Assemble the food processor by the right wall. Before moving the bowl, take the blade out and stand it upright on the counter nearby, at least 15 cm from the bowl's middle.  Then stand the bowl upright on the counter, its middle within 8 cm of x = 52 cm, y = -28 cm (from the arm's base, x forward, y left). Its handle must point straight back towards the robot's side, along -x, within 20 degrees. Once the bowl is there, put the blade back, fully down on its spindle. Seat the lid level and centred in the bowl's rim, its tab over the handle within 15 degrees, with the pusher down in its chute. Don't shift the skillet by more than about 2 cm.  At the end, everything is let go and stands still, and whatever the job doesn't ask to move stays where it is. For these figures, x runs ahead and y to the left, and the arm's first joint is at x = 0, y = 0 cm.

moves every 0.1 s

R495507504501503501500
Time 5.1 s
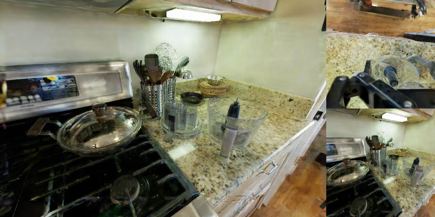C527 R598504338506599485418496443088e647436241

R491514509503505501500
R478532520507512503500
R467548529510518504500
R459561534512523505500
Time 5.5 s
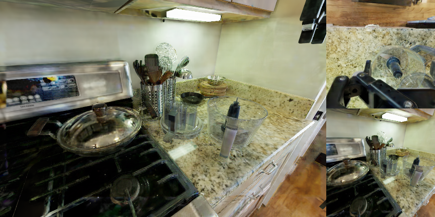C527 R592512344501600493412498452088e646435243

R456567536512526505500
R457569538513527504500
R457568539513528503500
R461562536513525502500
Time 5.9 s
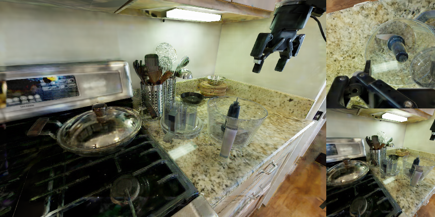C527 R578532355497600507403499475088e638433251

R465555534511523502500
R476541527509517500500
R484528522507513500500
R493515515505508499500
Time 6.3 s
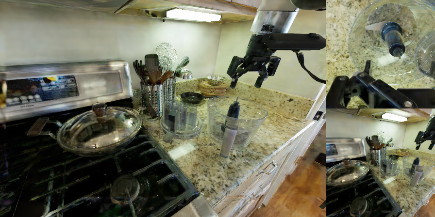C527 R570546362498599515400499492088e631432261

R498505510503505499500
R500499508503503499500
R500496507502502499500
R500496506
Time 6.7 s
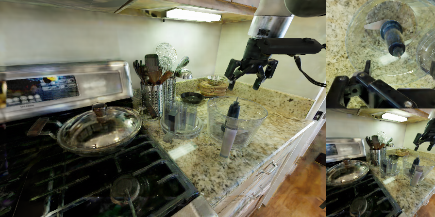C527 R570547362498599516400499494088e630432263

R500496506
R500497505
R500499503
hold
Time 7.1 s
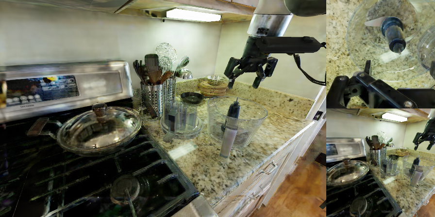C527 R570546364499599517400500495088e630432263

hold
hold
R498511500500500500478
R495521500500500500478
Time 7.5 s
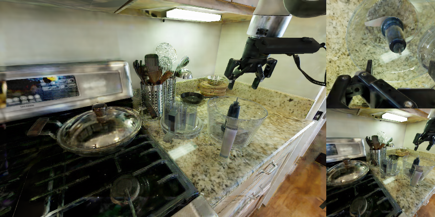C527 R570547364500598517400500495079e629432264

R495537500500500501482
R497550499500500501493
R500551498
R502547497
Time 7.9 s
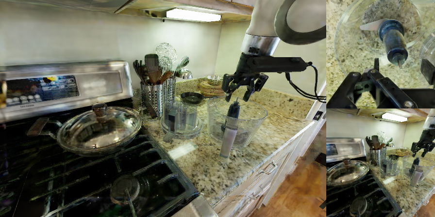C527 R568559364499598517400500495066e626432272

R502536497
R502528497
R502517497
R502509497
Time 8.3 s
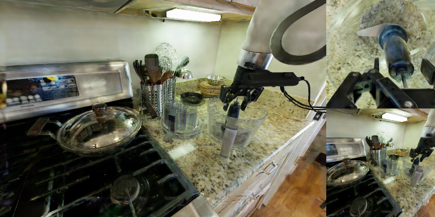C527 R568567365499599517400500495066e623433278

R502504497
R503501497
R503500497501500500460
R503500497501500500460
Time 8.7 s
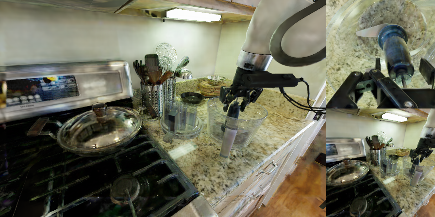C527 R568568365499599517400500495057e623433279

R503500496501500500460
R503499496500500500460
R503498497500500500460
R502498497500500500460
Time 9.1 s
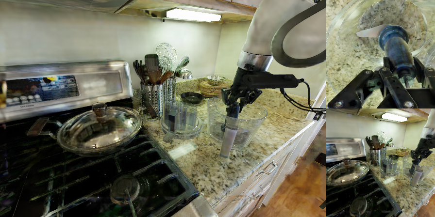C527 R568568364499599517400500495040e623433279

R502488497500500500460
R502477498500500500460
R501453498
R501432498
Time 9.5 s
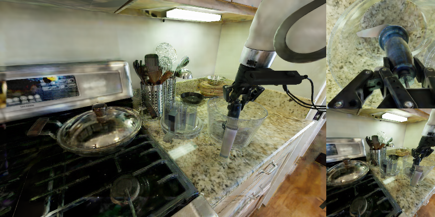C527 R569563364499598518400500496038e625433274

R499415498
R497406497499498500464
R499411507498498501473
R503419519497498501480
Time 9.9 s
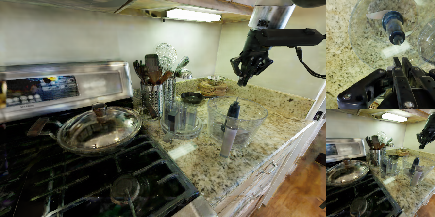C527 R571538366501598521400501497005e630432260

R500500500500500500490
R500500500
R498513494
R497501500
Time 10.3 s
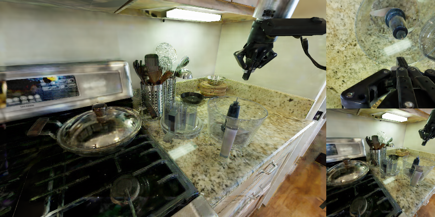C527 R572536366501598521400502498000e631432257

R495496503
R495496503
R493502501500499501540
R491509500499499501540
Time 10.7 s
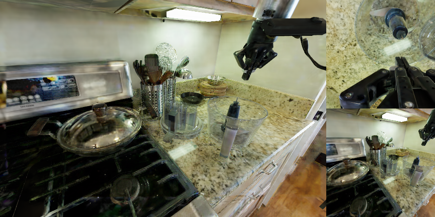C527 R572536366501598521400502498008e631432258

R488520498498498501540
R485532495497497502540
R485532495496497502540
R486529496496498502540
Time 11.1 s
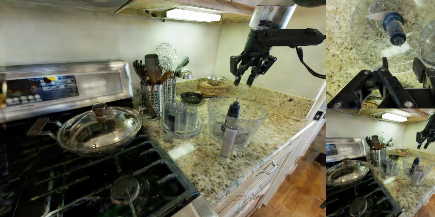C527 R570542365500598520400501495048e630432260

R489518498497499501540
R490510499498499501535
R491505500499500502525
R492502500499500502515
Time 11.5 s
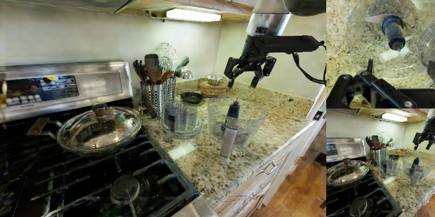C527 R570545365500598518400501495085e629432263

R492502500499500501506
R493503499
R493502500
R495502501
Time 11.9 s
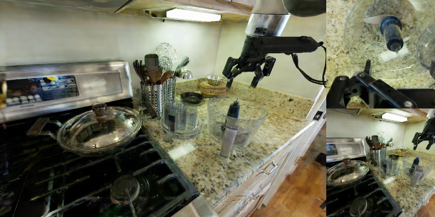C527 R569546364500598518400501495088e629432263

R496501502
R497500502
R498499502
R499499501
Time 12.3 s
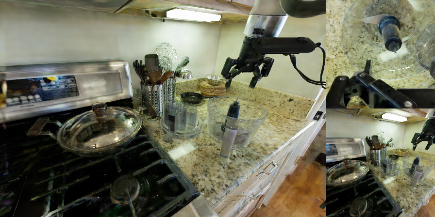C527 R568546365499598518400500495088e629432264

hold
hold
hold
hold
R503506498500500500478
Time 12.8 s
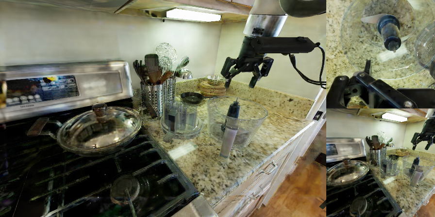C527 R567546365499598518400500495086e629432265

R505513497499500500478
R506527497499500500482
R505539497500499500493
R504545497
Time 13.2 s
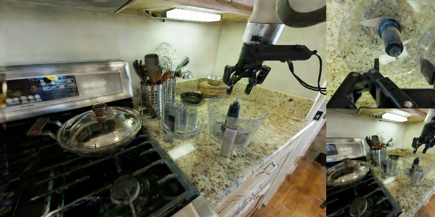C527 R568552364498599516400499495066e627432268

R504546498
R505539500
R505533501
R506525502
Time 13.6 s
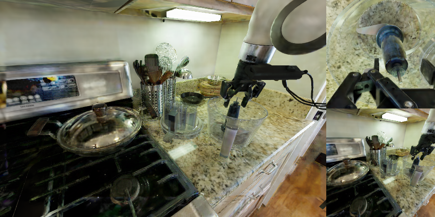C527 R567563363498599515400499495066e625433275

R506520502
R506513502
R506507501
R506503501
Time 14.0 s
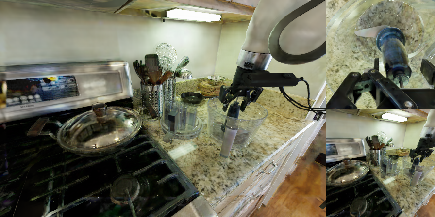C527 R567568364498599515400499495066e623433279

R506501500
R506501501502500499460
R507501501502500499460
R506500500502500499460
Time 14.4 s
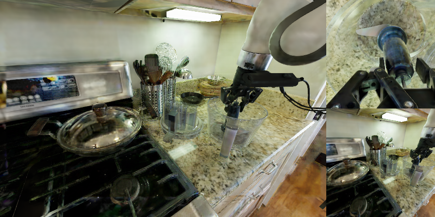C527 R568568364499599516400500495046e623433279

R504500499502500500460
R502499498501500500460
R501499498501500500460
R501488498500500500460
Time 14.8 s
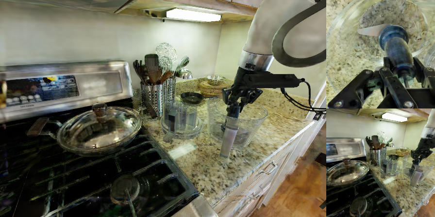C527 R569568364499599517400500495040e623433278

R501478498500500500460
R501454498
R501431498
R499413498
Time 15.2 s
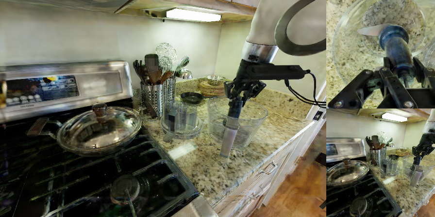C527 R570559365500598518400500496040e626432272

R498403497
R499407507
R501414518498498502490
R507441543497497502490
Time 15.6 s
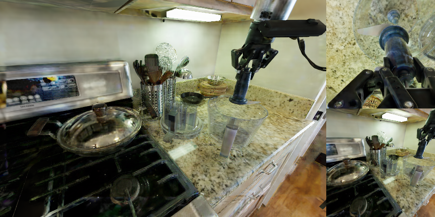C527 R572534369501598521400502497040e631432260

R512465563496497502490
R515486578495497502490
R516499588494498501490
R515505593494498501490
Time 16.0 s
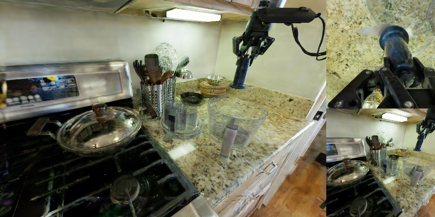C527 R579528388499598521400500497040e629432270

R514507595495497500490
R510526581496497500490
R506544566496497499490
R499564543497497499490
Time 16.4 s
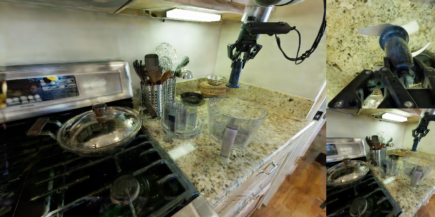C527 R585536409499598519400500498040e625436289

R494575527498497500490
R492573517499497500490
R494566511
R496555508
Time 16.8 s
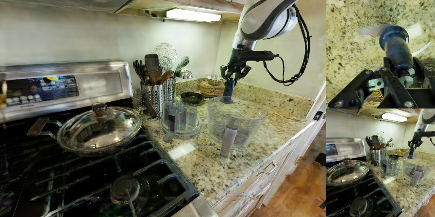C527 R584559413499599517400500496040e622442302

R498547506
R498535505
R498527505
R498518505
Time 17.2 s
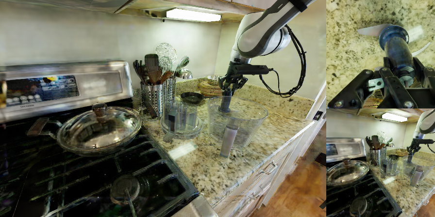C527 R584570413499599517400499495040e621445308

R498513505
R498508505
R498506504
R498504504
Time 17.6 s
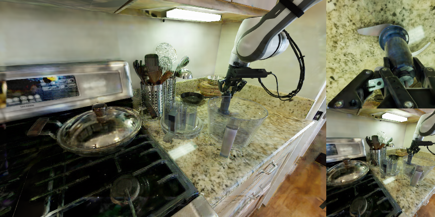C527 R584574413498599517400499495040e620446310

R498502504
R498501504
R498500504
R499500504
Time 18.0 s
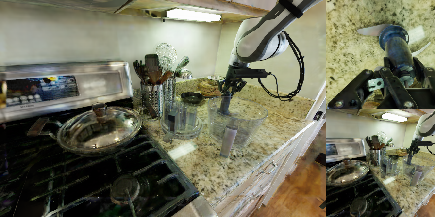C527 R584574413499599517400499495040e620447310

R498500504
R498500504
R499500504
R499500504
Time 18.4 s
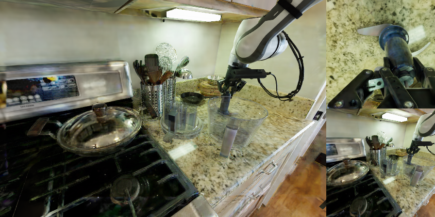C527 R584574413499598517400500495040e619447310

R499500503
R499500502
hold
hold
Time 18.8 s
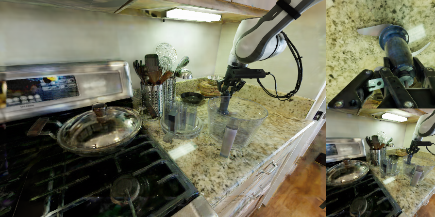C527 R583574414499598518400500495040e619447310

hold
hold
hold
R500500499499500500526
R500500499499500500526
